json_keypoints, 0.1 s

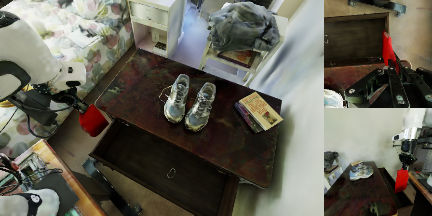R 369 88 206, -1 0 -100, -20 98 1, 9. Camera 378 -298 709, 35 30 -89, 66 -75 1
{"arm": {"points": [370.0, 87.0, 326.1, 371.8, 73.4, 206.0, 366.1, 101.6, 206.1]}}

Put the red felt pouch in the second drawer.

{"arm": {"points": [370.4, 88.6, 284.3, 372.7, 78.9, 164.3, 368.8, 98.7, 164.4]}}
